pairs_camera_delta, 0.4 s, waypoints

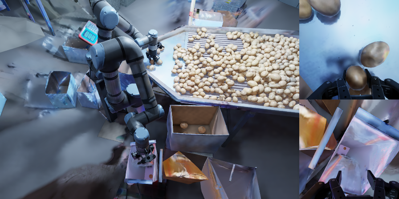R -41 361 1201, 0 59 81, -90 35 -26, 62. L 27 -342 1738, 0 59 80, 79 50 -37, 45. Camera 1203, 0 -59 -80

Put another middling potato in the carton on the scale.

R: position x=+89 y=-113 z=-23 rotation rx=-0.3 ry=-3.2 rz=-4.8 grip=+1 | L: position x=-80 y=-71 z=-35 rotation rx=+0.2 ry=+0.1 rz=-0.1 grip=-41
